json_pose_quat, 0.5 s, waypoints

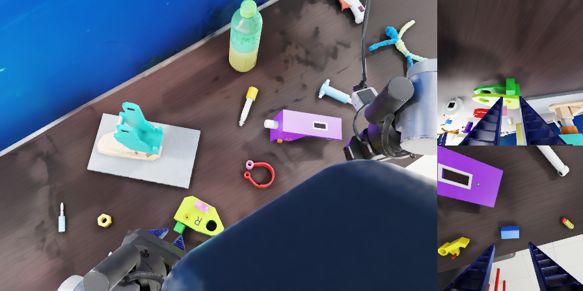R 168 -360 59, 6 -2 -100, -26 -97 0, 54. L 241 47 53, 22 -36 -91, 85 52 0, 27. Camera 136 6 878, 25 -15 -96, -52 -85 0
{"right": {"position": [0.168, -0.360, 0.059], "rotation": [0.005, 0.991, -0.132, 0.029], "gripper": 0.054}, "left": {"position": [0.241, 0.047, 0.053], "rotation": [0.188, 0.476, 0.853, -0.105], "gripper": 0.027}}

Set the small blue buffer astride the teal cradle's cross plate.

{"right": {"position": [0.166, -0.358, 0.047], "rotation": [0.006, 0.990, -0.133, 0.045], "gripper": 0.055}}
